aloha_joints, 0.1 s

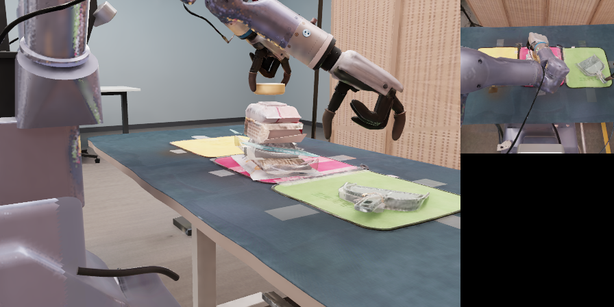R joints 44 -62 28 -112 15 76 -50, 420 -370 138, 33 48 -81, 83 -56 0, 97, tips -44 66 134, -52 153 134, -60 81 103, -62 71 73, -74 69 56. L joints -117 -84 -14 -73 -61 69 82, 487 9 198, 1 -8 -100, 99 10 0, 77, tips 4 70 138, 16 137 151, 30 78 108, 41 74 87, 54 72 71. Camera -102 -858 246, 48 85 -20, 87 -49 0
[-2.040, -1.461, -0.242, -1.275, -1.069, 1.197, 1.440, 0.75, 0.004, 0.070, 0.138, 0.016, 0.137, 0.151, 0.030, 0.078, 0.108, 0.041, 0.074, 0.087, 0.054, 0.072, 0.071, 0.769, -1.088, 0.489, -1.954, 0.254, 1.320, -0.873, 0.94, -0.044, 0.066, 0.134, -0.052, 0.153, 0.134, -0.060, 0.081, 0.103, -0.062, 0.071, 0.073, -0.074, 0.069, 0.056]

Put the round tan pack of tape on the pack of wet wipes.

[-2.051, -1.501, -0.250, -1.221, -1.078, 1.188, 1.462, 0.29, 0.004, 0.070, 0.138, 0.016, 0.137, 0.151, 0.030, 0.078, 0.108, 0.041, 0.074, 0.087, 0.054, 0.072, 0.071, 0.769, -1.088, 0.489, -1.954, 0.254, 1.320, -0.873, 1.00, -0.043, 0.067, 0.133, -0.052, 0.152, 0.134, -0.059, 0.080, 0.103, -0.062, 0.071, 0.073, -0.074, 0.069, 0.056]
